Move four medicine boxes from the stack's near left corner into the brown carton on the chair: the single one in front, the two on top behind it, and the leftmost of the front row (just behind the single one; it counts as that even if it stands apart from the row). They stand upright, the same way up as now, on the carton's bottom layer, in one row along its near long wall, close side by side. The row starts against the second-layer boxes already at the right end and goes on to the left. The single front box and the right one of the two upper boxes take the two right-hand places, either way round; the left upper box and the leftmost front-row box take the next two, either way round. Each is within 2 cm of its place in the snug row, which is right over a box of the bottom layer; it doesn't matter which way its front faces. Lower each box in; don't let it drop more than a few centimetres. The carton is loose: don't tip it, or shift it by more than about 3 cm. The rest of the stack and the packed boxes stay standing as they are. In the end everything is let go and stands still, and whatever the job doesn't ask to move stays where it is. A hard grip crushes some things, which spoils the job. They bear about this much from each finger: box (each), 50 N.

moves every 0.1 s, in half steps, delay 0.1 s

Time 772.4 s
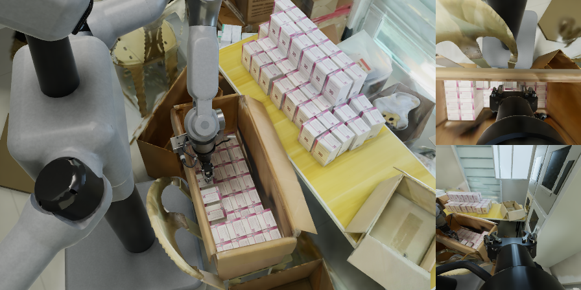C559 R524715283567558547558499419088e385686257 L490792400500600500470500595057e489656468

L507386517497492499500
L509386522499490498500
L511388528499488498500
L511388528499488498500
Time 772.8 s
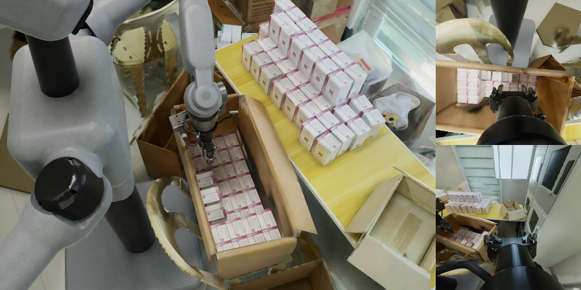C559 R524715283567558547558499419088e385686257 L491769404500600500463499593057e480643478

L512390532499488498500
L513390529499490498500
L513400527499490498500
L513410523499490498500
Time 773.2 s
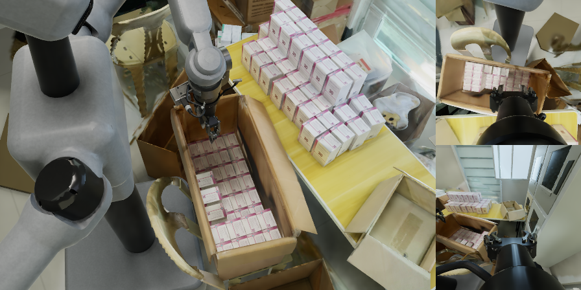C559 R524715283567558547558499419088e385686257 L492748411499600500455499589057e467631486

L507450512
L505482502e487482499
Le496488495
hold
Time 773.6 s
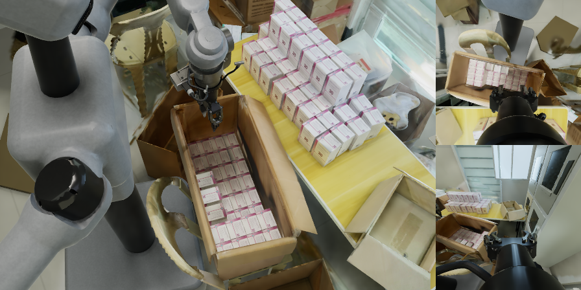C559 R524715283567558547558499419088e385686257 L494739413500600500451500587057e460627489

hold
hold
L506502504500496500500e498500501
L530502516497484499500e496506506
L563502536497468499500e491514514
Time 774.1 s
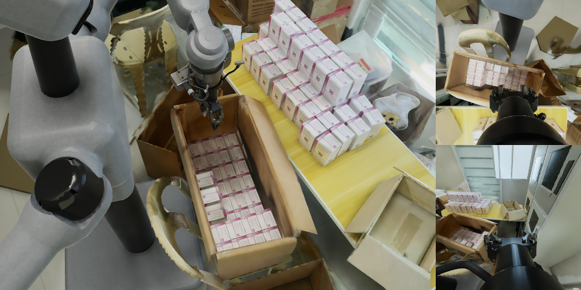C559 R524715283567558547558499419088e385686257 L495739414500600500450500586057e460627489

L591504563496454500500e487522522
L608508591496442500500e482528526
L615514625496430500500e477532530
L611520654496424501500e474534532
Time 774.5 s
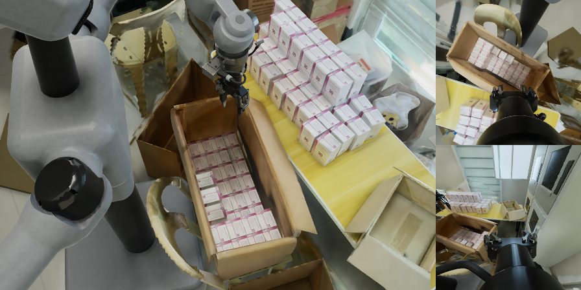C559 R524715283567558547558499419088e385686257 L513740427501600497424503564057e457631493

L599526685497420503500e472536532
L578530708499418503500e469536531
L551534725501418502500e467536530
L523534725503422503500e466534528
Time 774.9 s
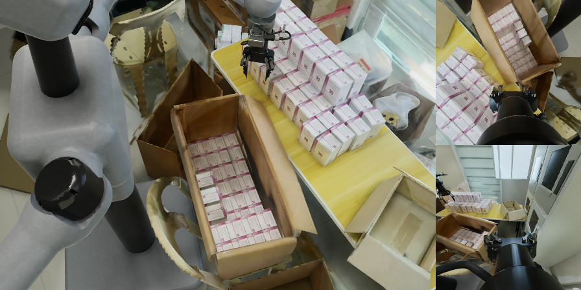C559 R524715283567558547558499419088e385686257 L531745464502600496401502514057e451638499

L498532715504428505500e470530522
L479528695503438503500e471526520
L468524667503448503500e474522516
L469518626503460503500e481516512
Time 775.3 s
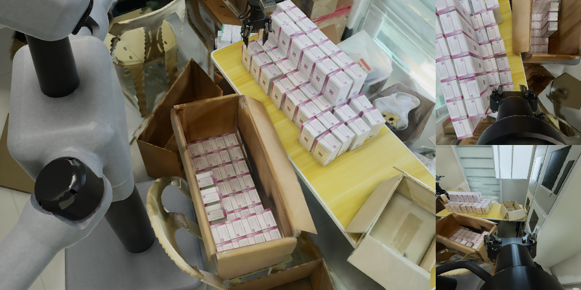C559 R524715283567558547558499419088e385686257 L530751505501600499406500467057e445643504

L480510574503476501500e490510506
L490504530502490499500e493504503
L497502508
hold
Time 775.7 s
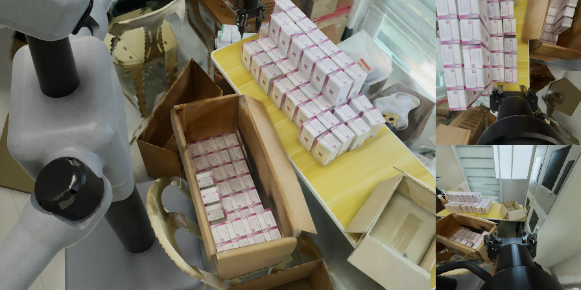C559 R524715283567558547558499419088e385686257 L527753518500600500412500453057e443646505

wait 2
L498518501
L498536501
L496542500
L498536501
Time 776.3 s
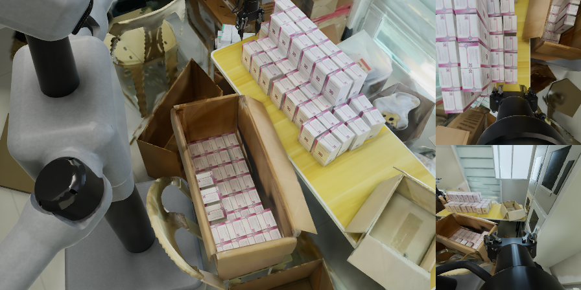C559 R524715283567558547558499419088e385686257 L527757518500600501412501453057e444647505

L502530499
L502528499
L502524499
L502522499
